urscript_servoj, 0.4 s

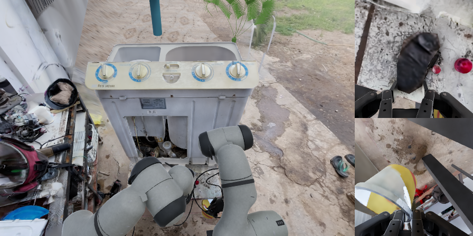R joints 9 56 -15 -145 106 127 1, 214 -231 -23, -2 62 -79, -89 35 29, 13. L joints -68 49 11 -126 -33 175 -44, 326 -98 15, 10 2 -99, 25 -97 1, 50. Camera -99 -43 1236, 67 -4 -74, -8 -100 -2
servoj([0.1506, 0.9704, -0.2607, -2.5357, 1.8422, 2.2171, 0.0154]) # right
rq_move(218) # right
servoj([-1.1876, 0.8572, 0.1837, -2.1974, -0.5724, 3.0493, -0.7717]) # left
rq_move(111) # left

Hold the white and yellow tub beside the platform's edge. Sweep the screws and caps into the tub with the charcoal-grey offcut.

servoj([0.1465, 0.9704, -0.2589, -2.5357, 1.8415, 2.2171, 0.0128]) # right
rq_move(254) # right
servoj([-1.2315, 0.8946, 0.2211, -2.0958, -0.5112, 2.9725, -0.7569]) # left
rq_move(223) # left
